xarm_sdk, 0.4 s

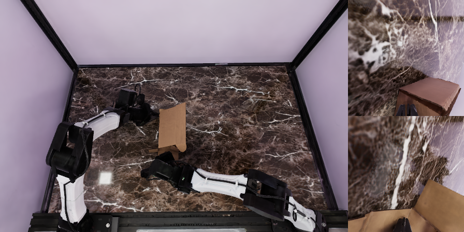R 264 115 14, 63 35 -69, 61 34 72, 2. L 448 141 27, 24 -72 -65, 20 -62 76, 1. Camera 40 58 908, 42 0 -91, -1 -100 -1
right.set_servo_cartesian([263.5, 114.8, 14.0, 133.8, 0.0, 118.9])
right.set_gripper_position(21)
left.set_servo_cartesian([448.1, 141.1, 26.9, 130.9, -0.1, 18.1])
left.set_gripper_position(13)

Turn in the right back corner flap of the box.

right.set_servo_cartesian([266.4, 112.8, 8.1, 134.3, -0.1, 118.8])
right.set_gripper_position(26)
left.set_servo_cartesian([439.4, 144.8, 29.0, 130.7, 1.1, 16.0])
left.set_gripper_position(11)
